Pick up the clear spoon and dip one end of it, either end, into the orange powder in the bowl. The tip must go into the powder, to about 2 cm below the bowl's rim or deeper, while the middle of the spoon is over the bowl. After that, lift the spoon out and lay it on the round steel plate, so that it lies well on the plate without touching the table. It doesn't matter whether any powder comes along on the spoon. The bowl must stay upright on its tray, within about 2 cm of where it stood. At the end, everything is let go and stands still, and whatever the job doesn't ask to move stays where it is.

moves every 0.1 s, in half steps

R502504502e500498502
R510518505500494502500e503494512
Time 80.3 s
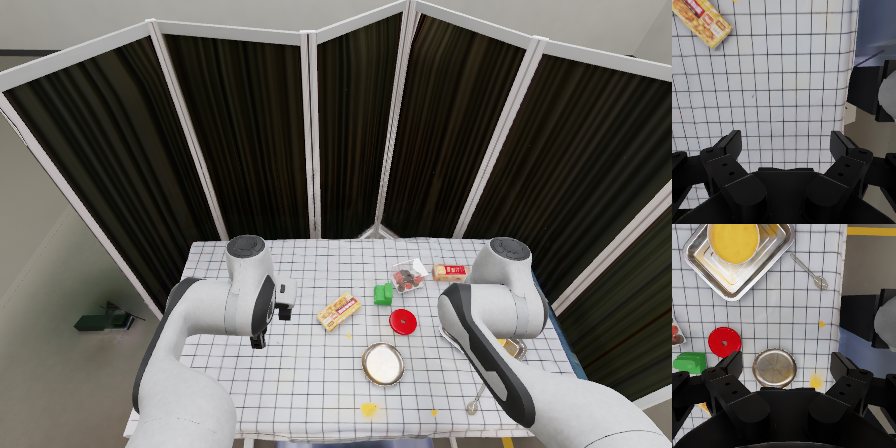C547 R583705345501600499498499400085e581621227 L458708349497600500496500400085e456621231

R521538512500486504500e508490523
R536566517498478506500e513482541
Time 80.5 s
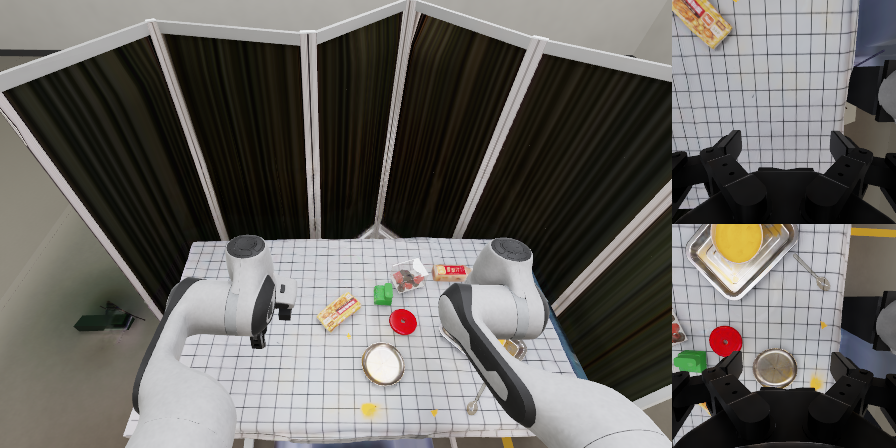C547 R583705346500600500500500400085e581621228 L458708349497600500496500400085e456621231

R550596520499470508500e517476561
R562622519497464508500e522470578
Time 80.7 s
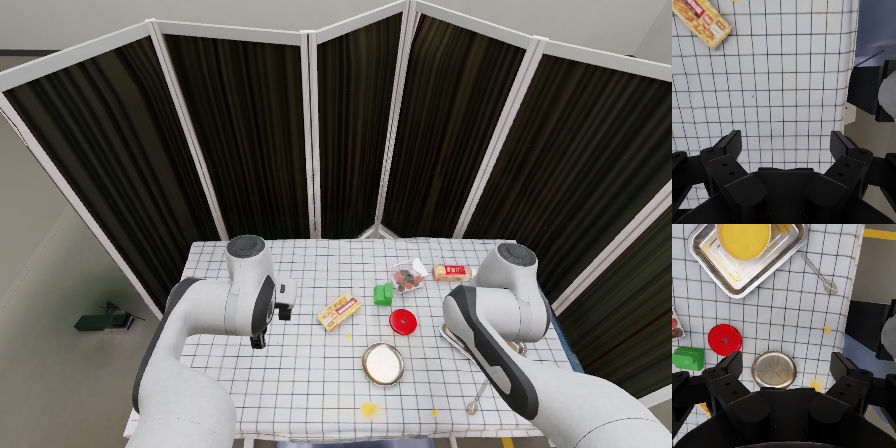C547 R587712348497600501509501400085e582619231 L458708349497600500496500400085e456621231

R571640512497458506500e526468594
R576652502496454504500e527468604
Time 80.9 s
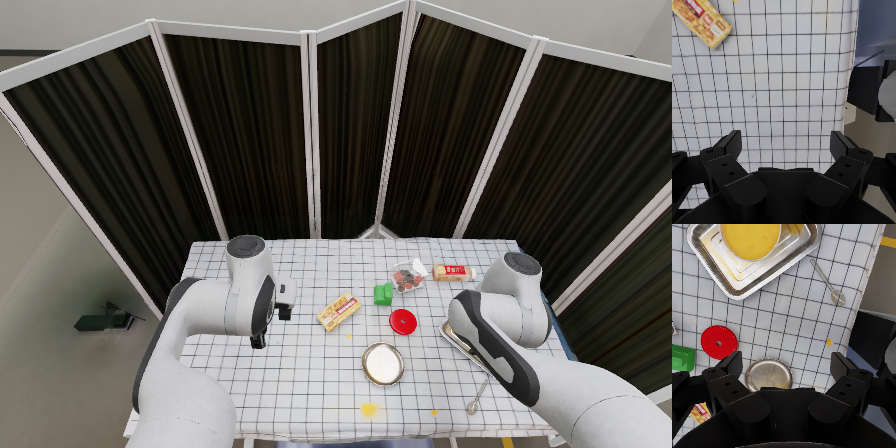C547 R592721349495600501519502402085e584617236 L458708349497600500496500400085e456621231

R577658490496452504500e527472608
R576658476496450502500e527476612
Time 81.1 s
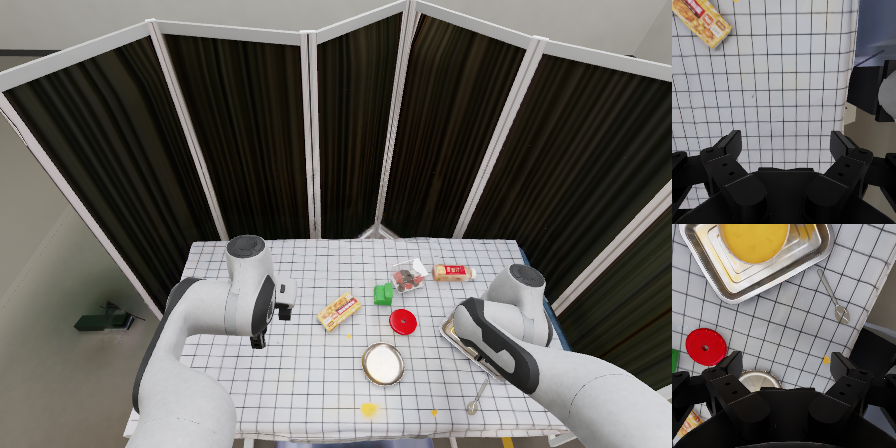C547 R598732348493600500531502405085e586615243 L458708349497600500496500400085e456621231

R575656462498448502500e527482612
R572650450498448500500e527488610
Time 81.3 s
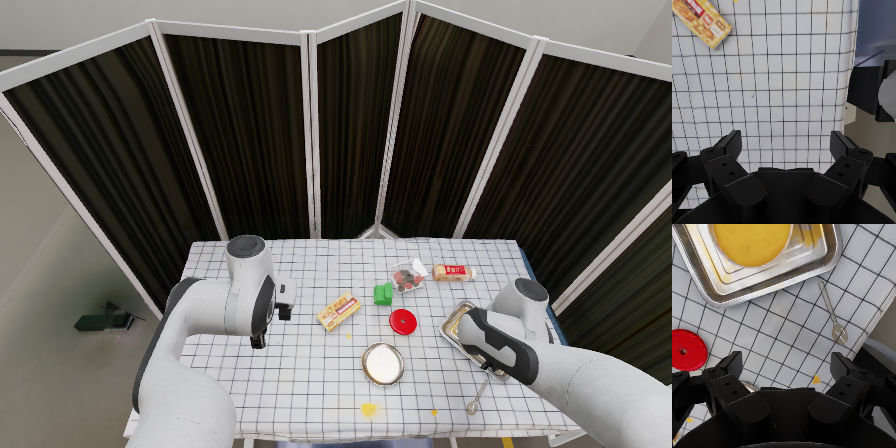C547 R604743345492600499543503410085e588614251 L458708349497600500496500400085e456621231

R567640438498450498500e527492606
R561628431498452496500e524498598
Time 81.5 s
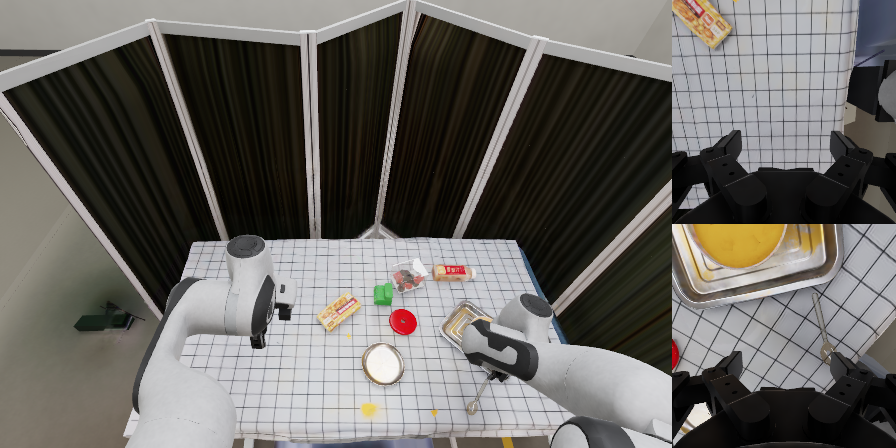C547 R608751342492600499551503414085e589614256 L458708349497600500496500400085e456621231

R552612429498456496500e521502591
R543594432498460494500e517504581
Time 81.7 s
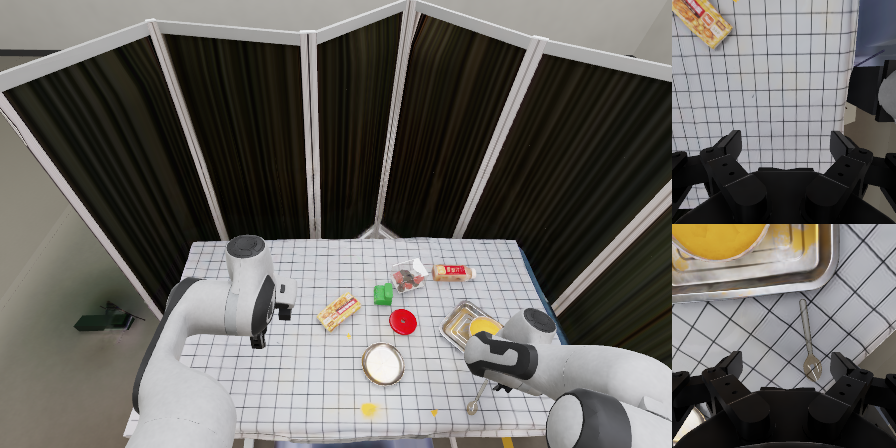C547 R613761336493600498562503422085e591614263 L458708349497600500496500400085e456621231

R535576437498466494500e514504571
R526558448498472494500e511506557
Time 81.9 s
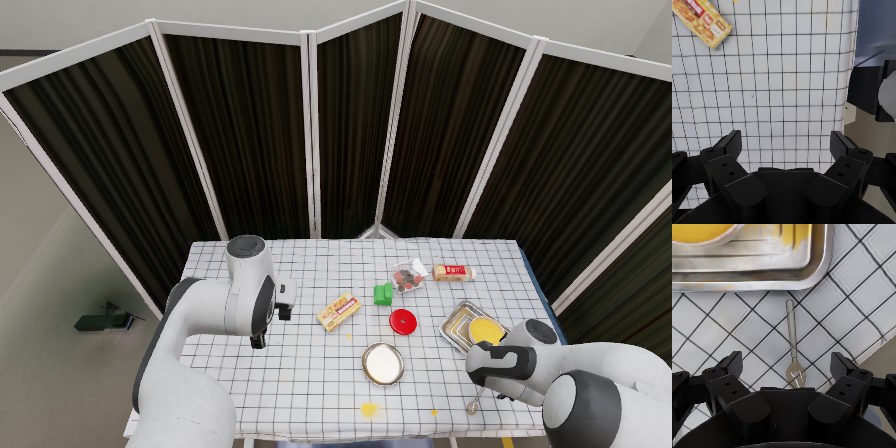C547 R616766331494600497568502427085e592614268 L458708349497600500496500400085e456621231

R519540462498478496500e507504542
R512526477498486498500e504504528
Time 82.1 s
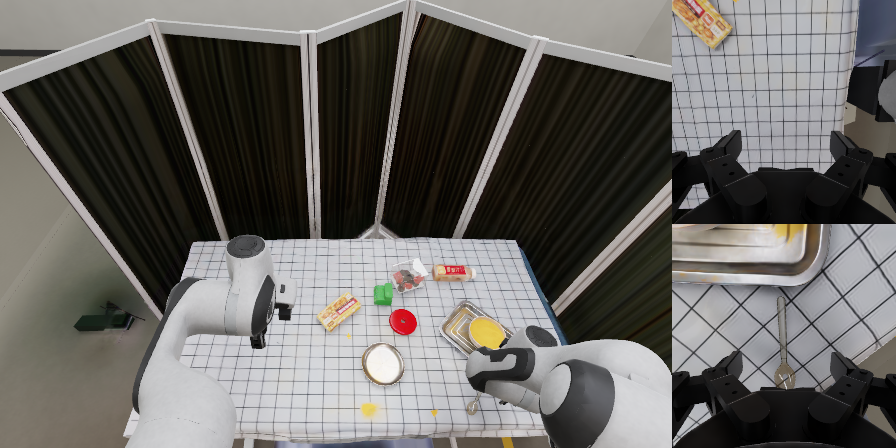C547 R617768329495600497571501429085e592614270 L458708349497600500496500400085e456621231

R507516487500492498500
R503510492
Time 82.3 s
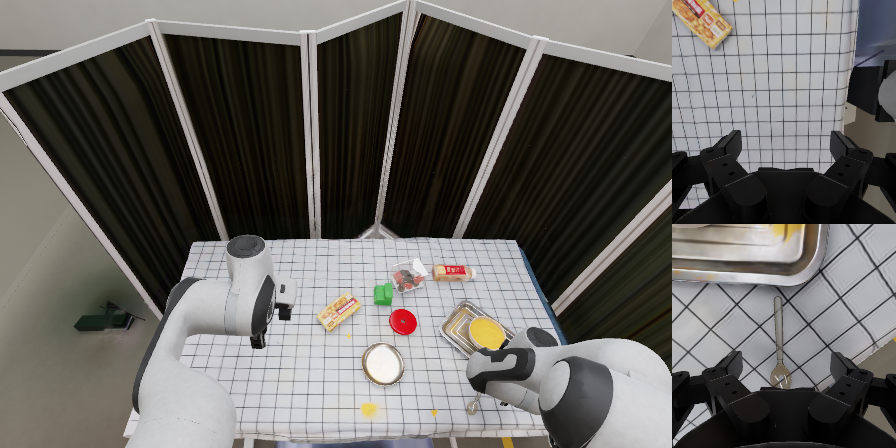C547 R617769328495600497572501430085e592614271 L458708349497600500496500400085e456621231

R502510494
R499510492
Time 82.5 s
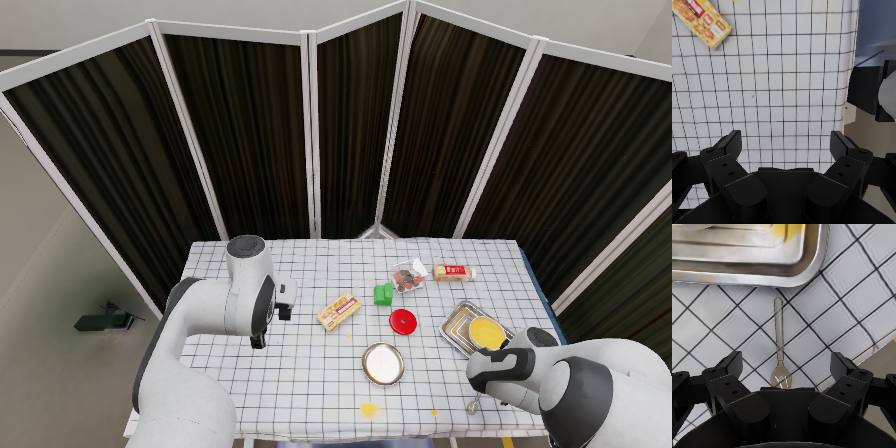C547 R618769329495600497572501430085e592614271 L458708349497600500496500400085e456621231

R499510492
R499510492
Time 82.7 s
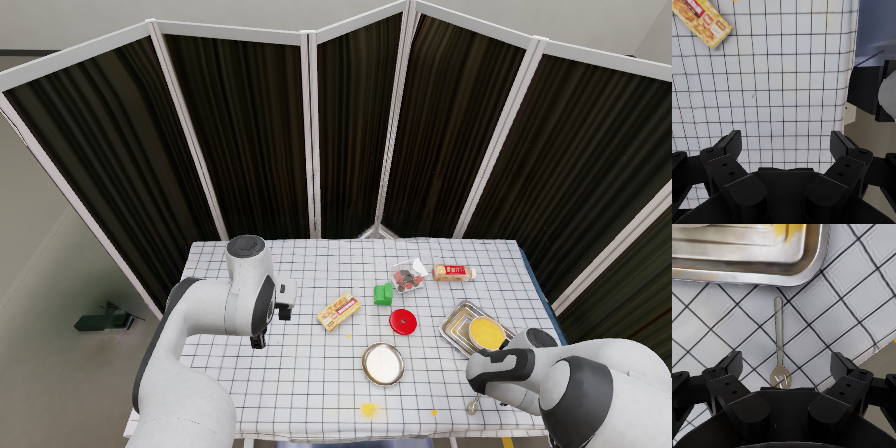C547 R617770328496600497573501431085e593614271 L458708349497600500496500400085e456621231

R502508494
R502504496
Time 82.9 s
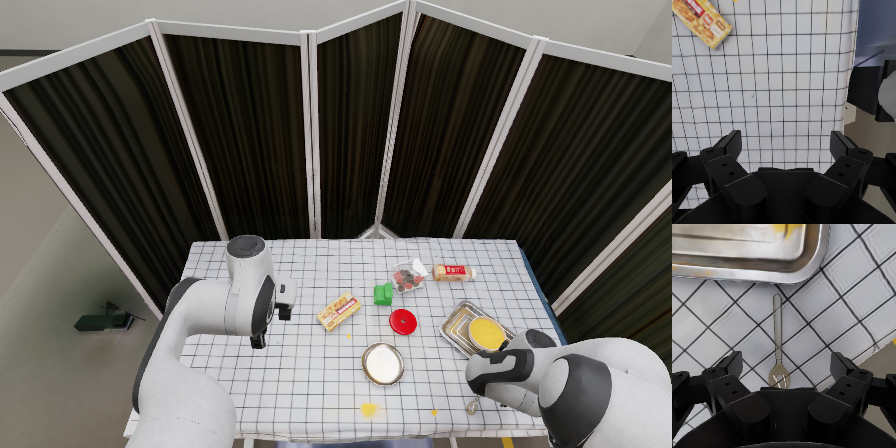C547 R617770328496600497573501432085e593614272 L458708349497600500496500400085e456621231

hold
hold
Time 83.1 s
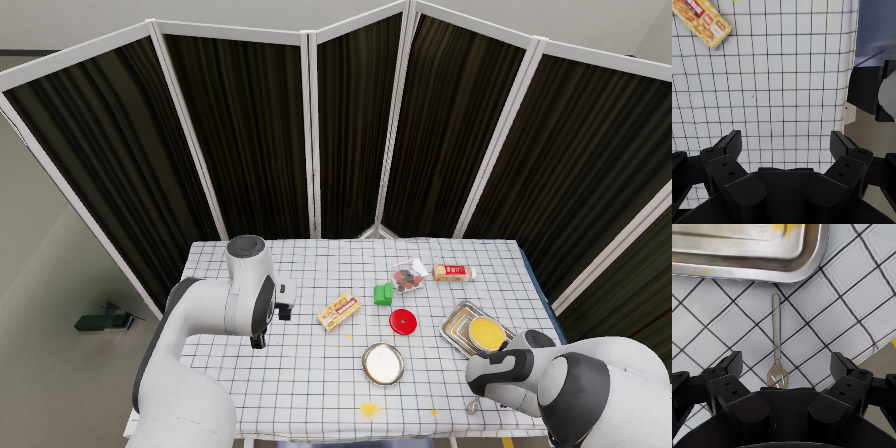C547 R617770327496600496573500432085e593614272 L458708349497600500496500400085e456621231

hold
hold
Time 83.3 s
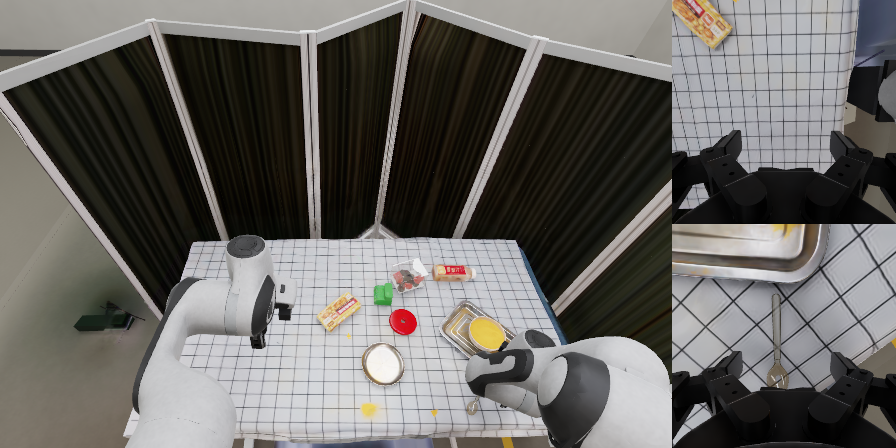C547 R617770327496600496573500432085e593614272 L458708349497600500496500400085e456621231

R498504504500500500460
R497508506500500500460
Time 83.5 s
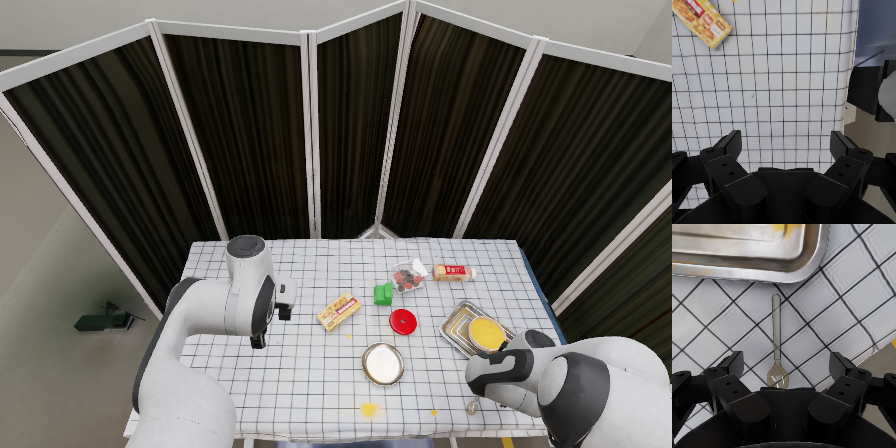C547 R617770327496600497573500432075e593614272 L458708349497600500496500400085e456621231

R495512506500500500460
R493516507498500500460
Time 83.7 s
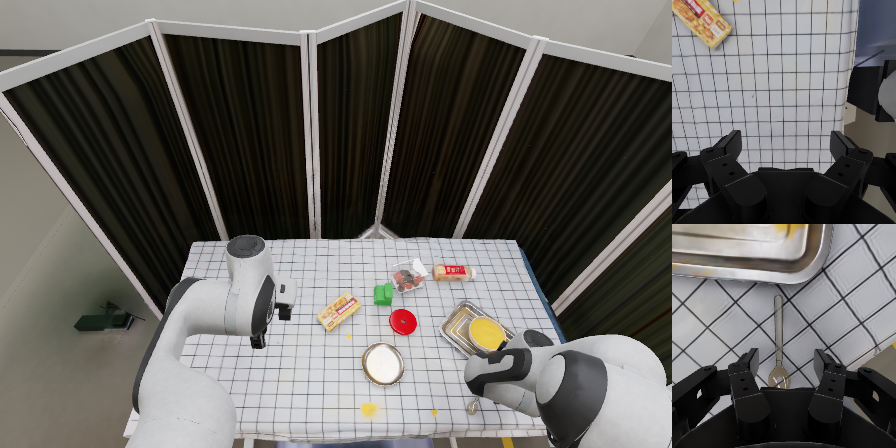C547 R617771328496600497574500432054e593614273 L458708349497600500496500400085e456621231

R493520507498500500472
R495518506498500500485
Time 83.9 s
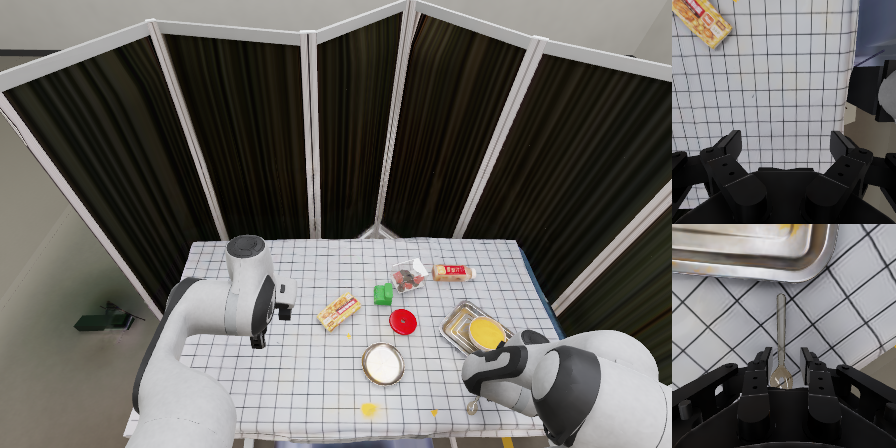C547 R616772328496600497574500433028e592615275 L458708349497600500496500400085e456621231

R497520506
R497520508
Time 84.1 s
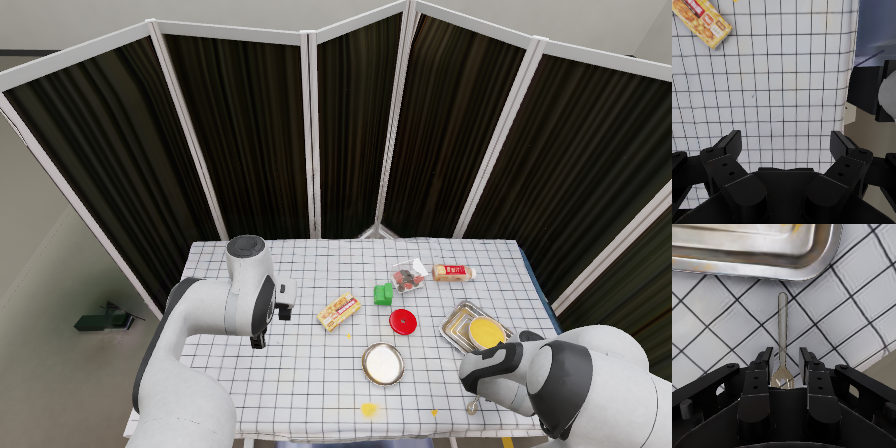C547 R616773328496600497574500433026e592615278 L458708349497600500496500400085e456621231

R499518510
R499518510
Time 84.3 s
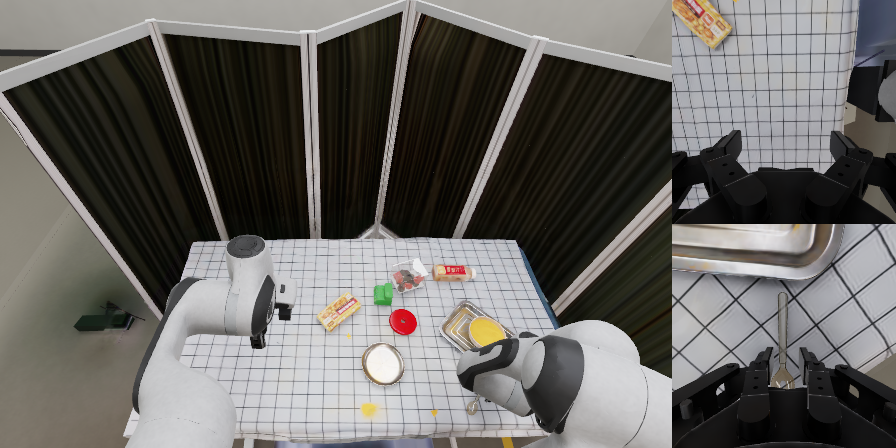C547 R616775328496600497574501433026e591616281 L458708349497600500496500400085e456621231

R497518510
R497518510
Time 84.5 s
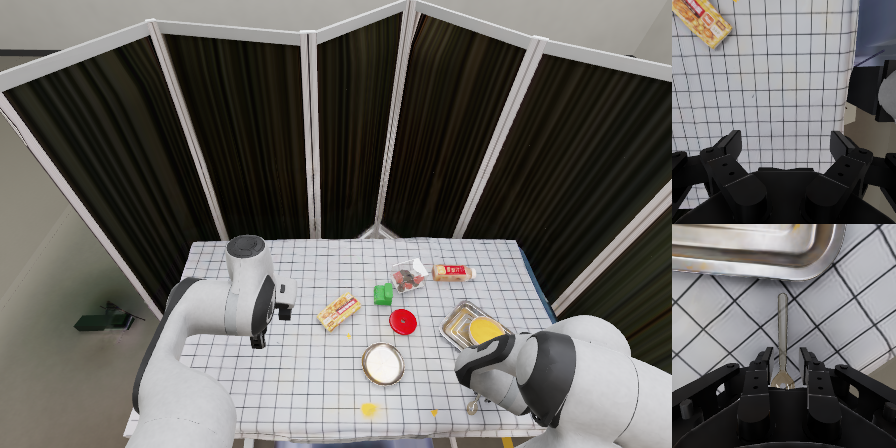C547 R616776328496600497574500433026e590616283 L458708349497600500496500400085e456621231

R497518510
R497516510
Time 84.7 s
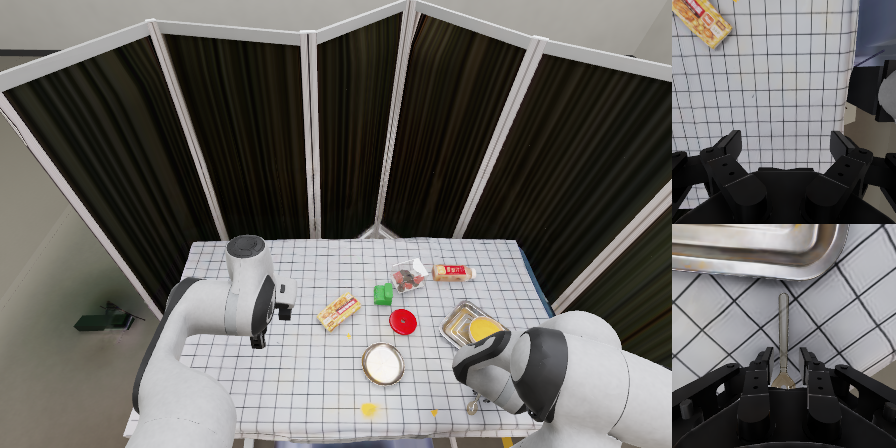C547 R615777328497600497574500433026e589617285 L458708349497600500496500400085e456621231

R499516510
R499514508
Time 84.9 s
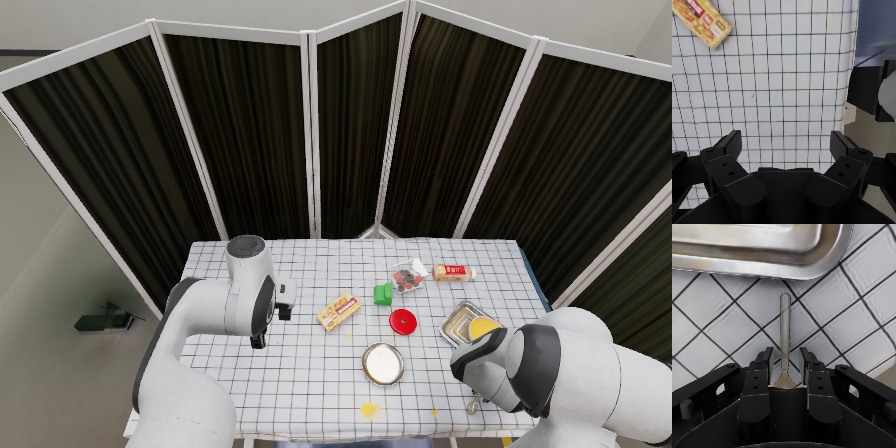C547 R615778329497600496574500433026e588617287 L458708349497600500496500400085e456621231

R501514508
R502514506
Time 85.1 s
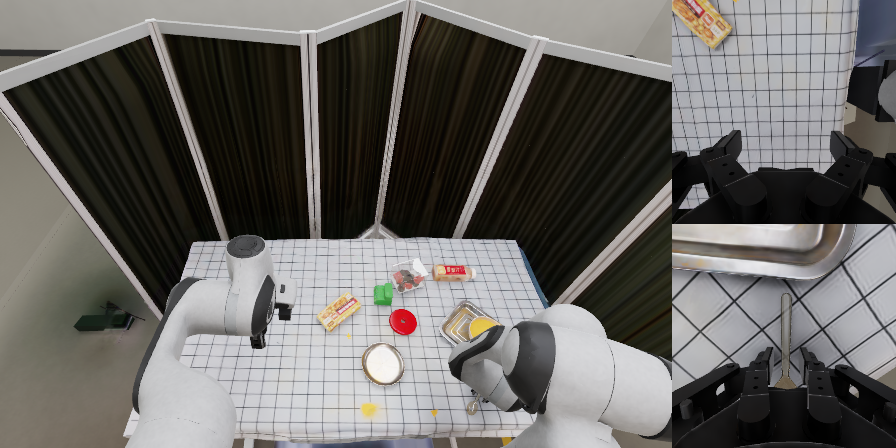C547 R615778329497600496575500433026e588618289 L458708349497600500496500400085e456621231

R502514506
R500500500500500500500
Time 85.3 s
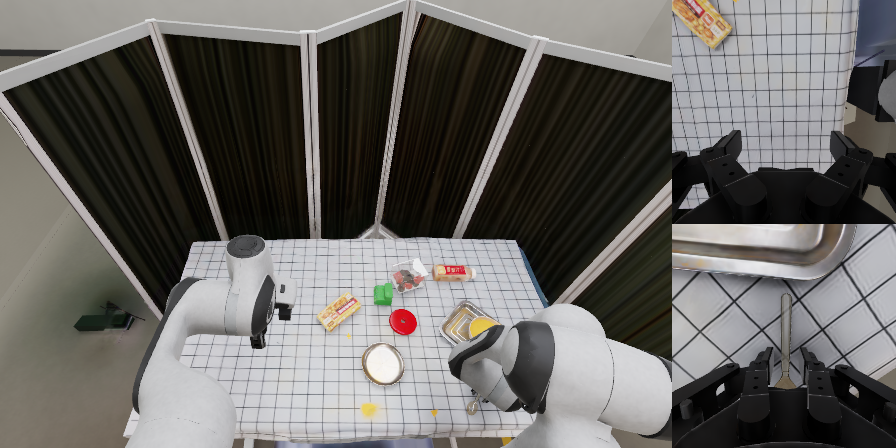C547 R615778329497600496575500434026e588618289 L458708349497600500496500400085e456621231

hold
hold
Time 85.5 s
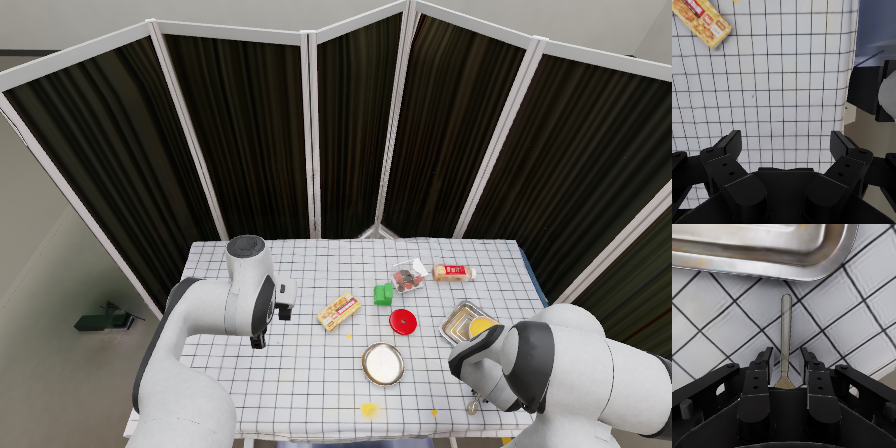C547 R615778329497600496576500435026e588618289 L458708349497600500496500400085e456621231

hold
R496500500
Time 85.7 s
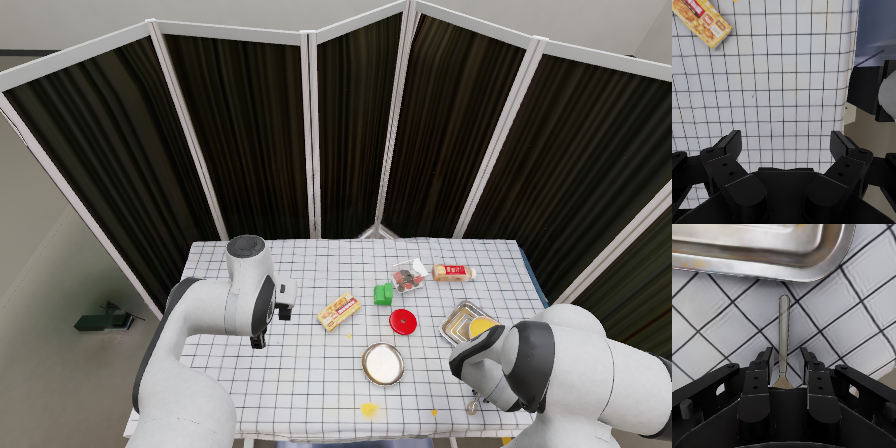C547 R616778329497600496576500434026e588618289 L458708349497600500496500400085e456621231

R494500500
R494500500
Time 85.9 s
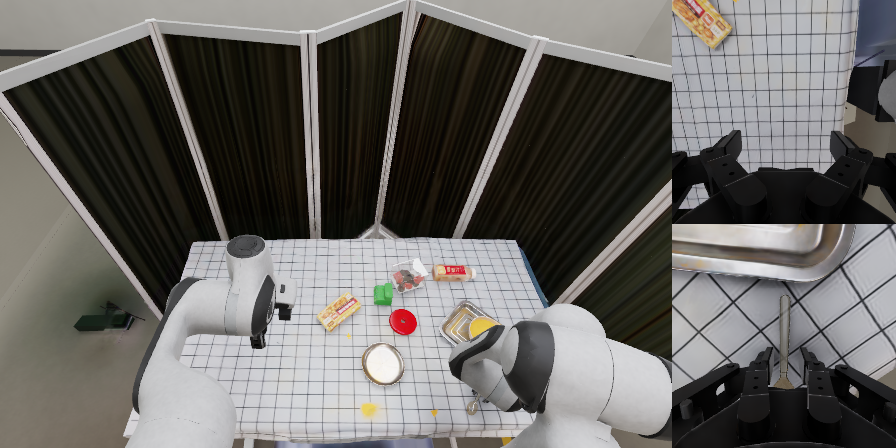C547 R615778329498600496575499434026e588618289 L458708349497600500496500400085e456621231

R496500500
hold
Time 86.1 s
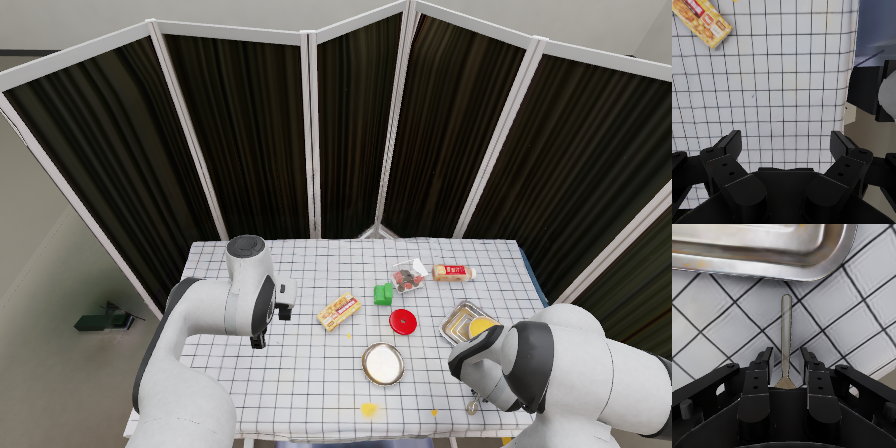C547 R615778329498600496575499434026e588618289 L458708349497600500496500400085e456621231

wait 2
R500504498
R500508498
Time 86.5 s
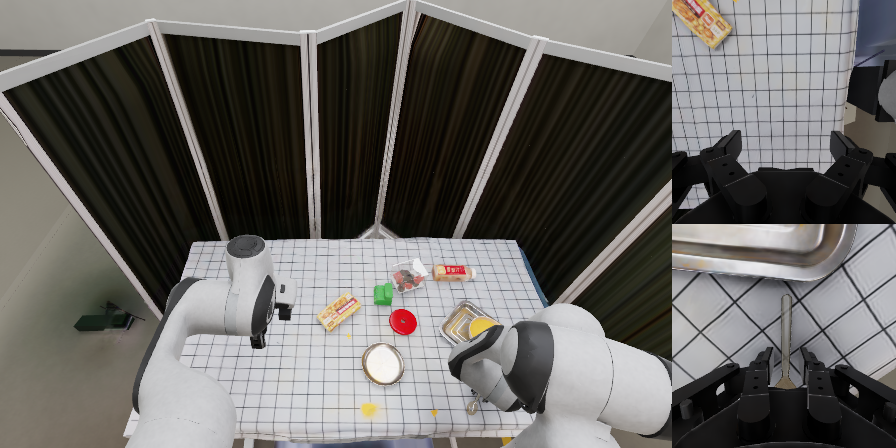C547 R615778329498600496575499433026e588618289 L458708349497600500496500400085e456621231

R500508498
R500508498
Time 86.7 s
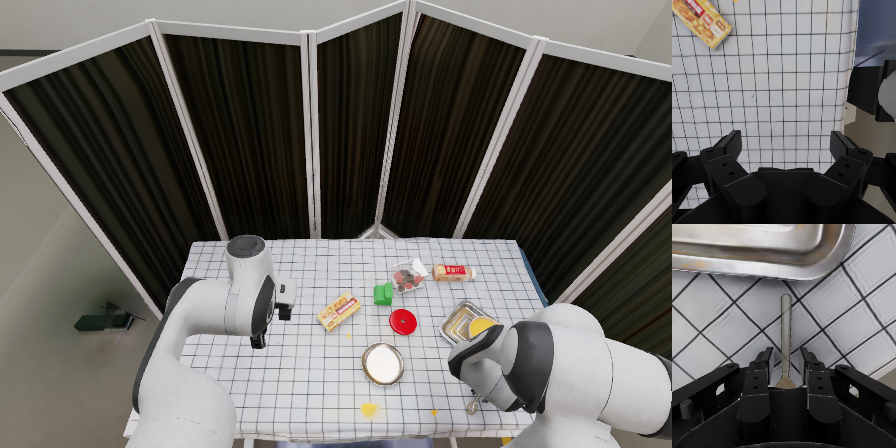C547 R615778329497600497574500433026e588618289 L458708349497600500496500400085e456621231

R500506498
R500506498
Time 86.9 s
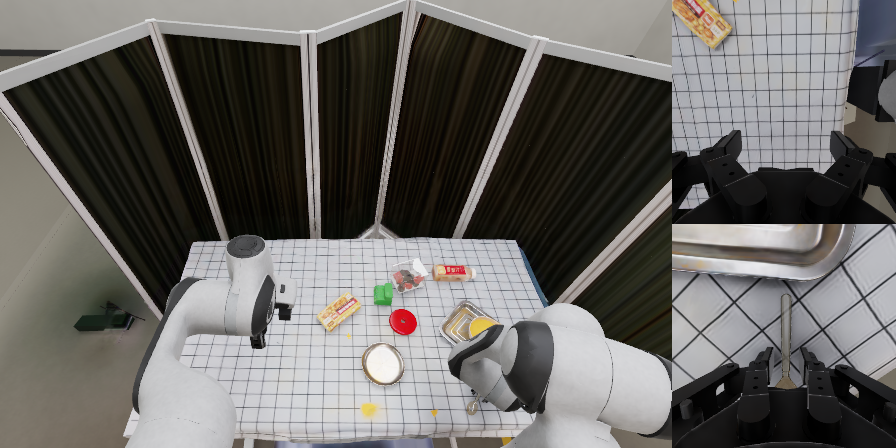C547 R615778329497600497574500433026e588618289 L458708349497600500496500400085e456621231

R500506498
R500506498
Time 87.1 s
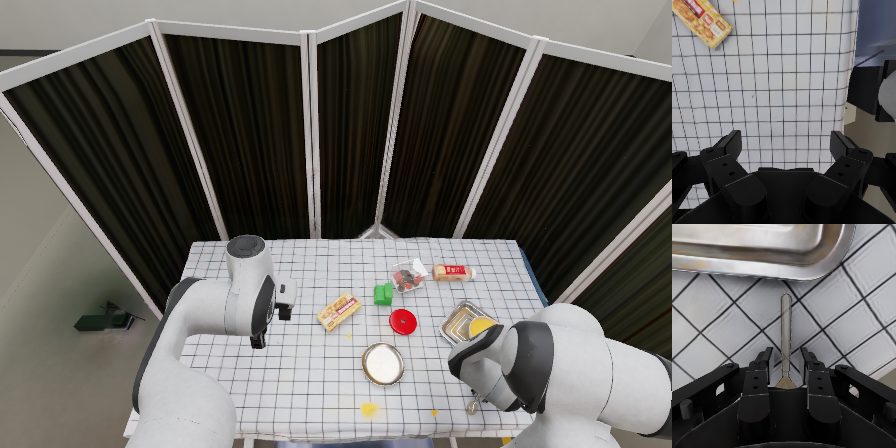C547 R615778329497600497574500433026e588618289 L458708349497600500496500400085e456621231

R500506498
R500506498
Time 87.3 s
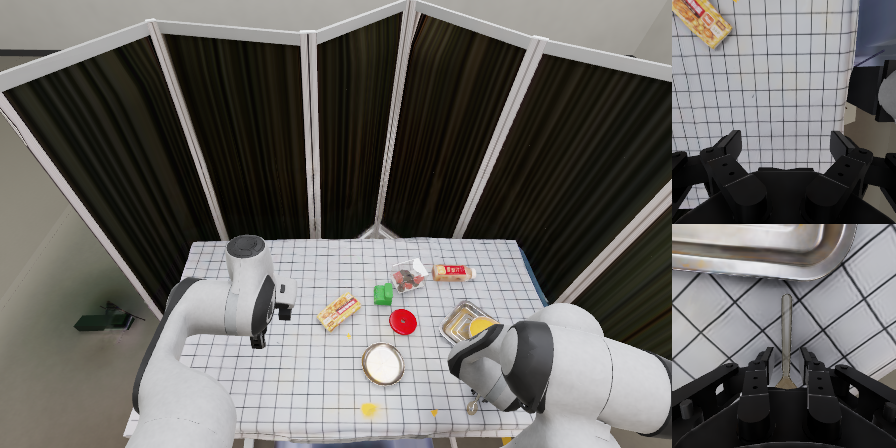C547 R615778329497600497574500433026e588618289 L458708349497600500496500400085e456621231

R500506498
R500506498
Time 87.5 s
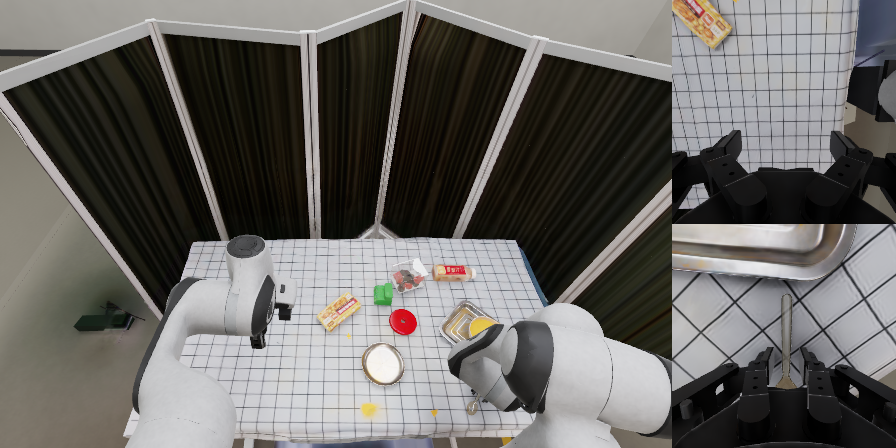C547 R615778329497600497574500433026e588618289 L458708349497600500496500400085e456621231

R500506498498500500474
R500506498498500500474
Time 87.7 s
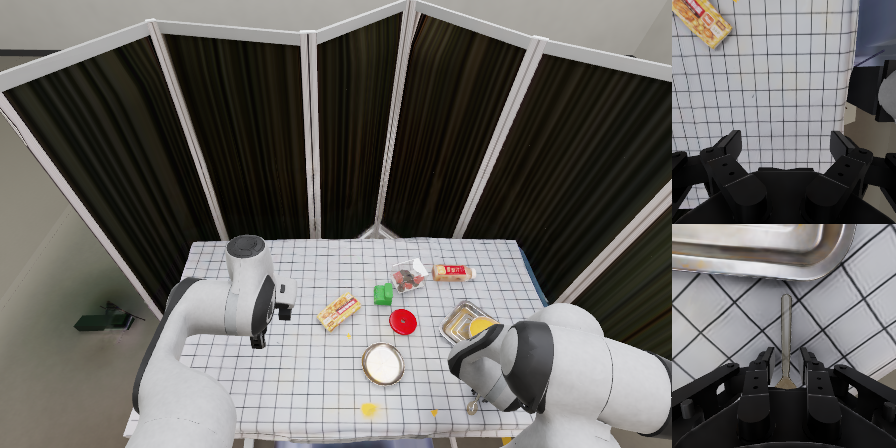C547 R615778329497600497574500433025e588618289 L458708349497600500496500400085e456621231

R500504498498498500475
R500500500500500500500
